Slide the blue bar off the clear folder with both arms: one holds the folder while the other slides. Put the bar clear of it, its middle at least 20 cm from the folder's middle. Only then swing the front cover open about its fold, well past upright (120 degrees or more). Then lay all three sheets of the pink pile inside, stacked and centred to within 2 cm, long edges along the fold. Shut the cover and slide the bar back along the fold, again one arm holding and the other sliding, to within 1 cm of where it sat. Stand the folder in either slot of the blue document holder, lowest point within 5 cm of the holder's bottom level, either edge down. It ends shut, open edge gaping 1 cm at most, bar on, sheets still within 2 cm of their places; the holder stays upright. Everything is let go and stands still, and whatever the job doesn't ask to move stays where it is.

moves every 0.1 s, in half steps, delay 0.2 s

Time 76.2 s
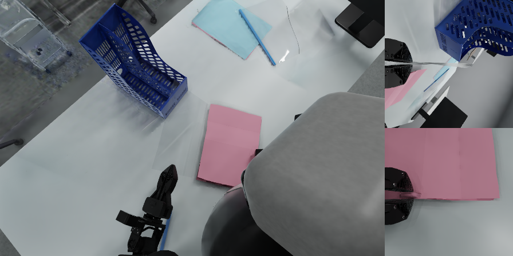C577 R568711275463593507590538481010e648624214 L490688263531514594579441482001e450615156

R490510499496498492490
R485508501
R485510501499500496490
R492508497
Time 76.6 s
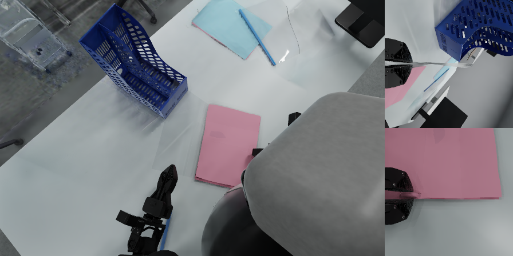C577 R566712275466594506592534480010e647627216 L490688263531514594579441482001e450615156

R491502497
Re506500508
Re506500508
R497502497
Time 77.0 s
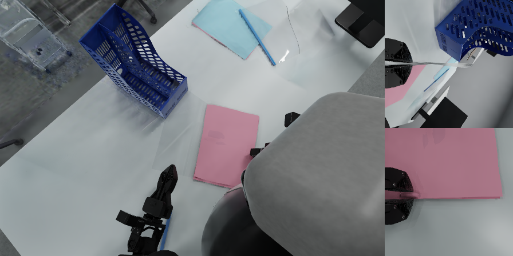C577 R565713276468595506592532480010e646629217 L490688263531514594579441482001e450615156

R497500497
hold
hold
hold
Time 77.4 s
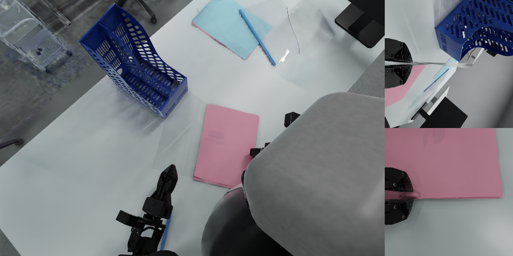C577 R565713275468595506592532480010e646629218 L490688263531514594579441482001e450615156

hold
hold
hold
R497500501500500500514
hold
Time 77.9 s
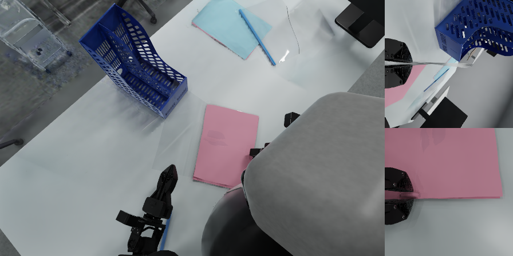C577 R565713275468595506592533480010e646629218 L490688263531514594579441482001e450615156

R496500501500500500510
R497502501
hold
hold
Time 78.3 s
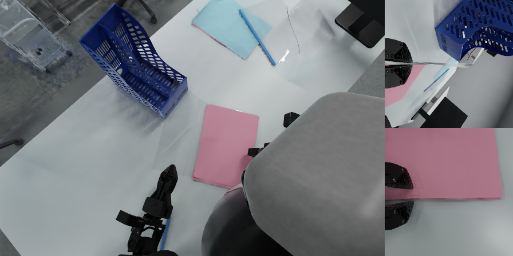C577 R564713275468594506592533480021e646629218 L490688263531514594579441482001e450615156

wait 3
R492500504501500504500 L503494499502500513500
R483498507501500509500 L505488497504500525500
R480498508502500511500 L505486497506500527500
R482498509502500511500 L505488497508500528500
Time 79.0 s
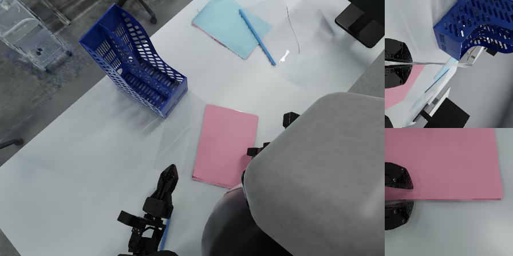C577 R562713276465593506591536480021e646629218 L491687263530515594584449481001e450615156

R485500508502500511500 L505490497507498530500
R483500507502500511500 L506492496505498529500
R484500505502500511500 L506492496506500527500
R484500505502500511500 L508494496505500529500
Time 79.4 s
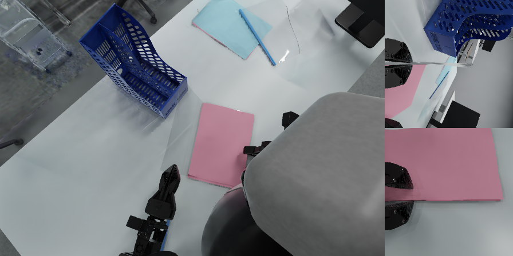C577 R557713278456589508587545481021e646630218 L493684263526516595594472479001e451614154

R484500505502500511500 L507496498505498529500
R484500503502500511500 L507498498506498527500
R484500503502500511500 L507500498506500527500
R484500503502500511500e508498507 L508500496506500527500
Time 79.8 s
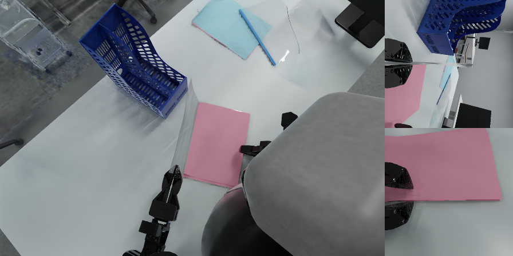C577 R553712278448585510583553482021e647629218 L495683262523517596597493478001e453613152

R508486496504500514500e528472499 L519504494506498532500
R530470487504498518500 L530508491507498536500
R544464481504500518508 L535512491507498536500
R544466481504500518508 L534514493507498536500
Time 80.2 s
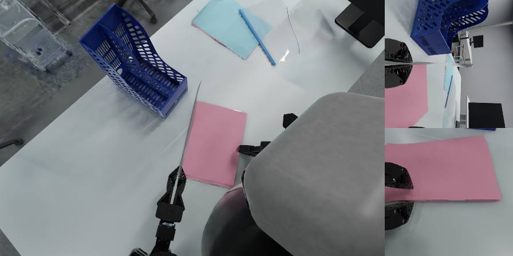C577 R555708278438577512575563483022e651623217 L500684261519516597596518478001e458614149

R537468472504500518507 L532516492507498536500
R530470468504498518500 L532518492507498536500
R522470461502498518500 L533522490507498536500
R519472462504500518500 L533524490507498536500
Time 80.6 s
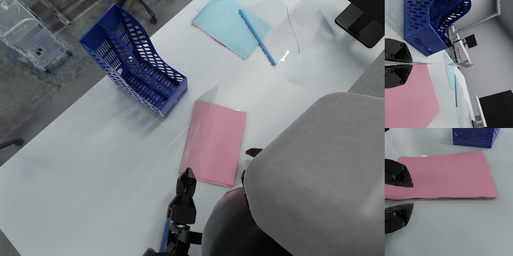C577 R560702273428568515566573485029e656612213 L506686260515515598589541480001e465617146

R507472460504500518500 L530526491505498535500
R499474460502500518500 L528528492505498535500
R484476459502500518500 L528530492507498536500
R475478456502500518500e481484468 L527532494507498536500
